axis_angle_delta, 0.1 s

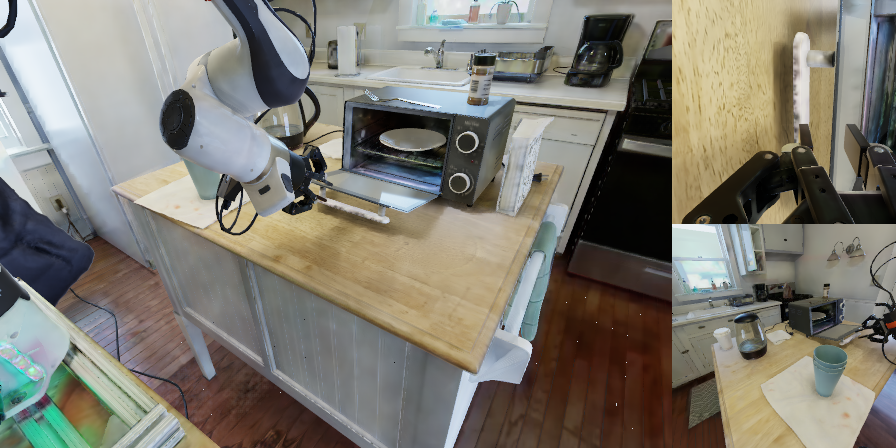R 522 -169 86, 78 -6 -62, 61 -7 79, 31. Camera 7 -549 404, 70 48 -53, 54 -84 -4

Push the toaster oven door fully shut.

position: 0.6 0.0 -1.2; rotation: -0.62 -0.79 0.01 1.8; gripper: 3.0
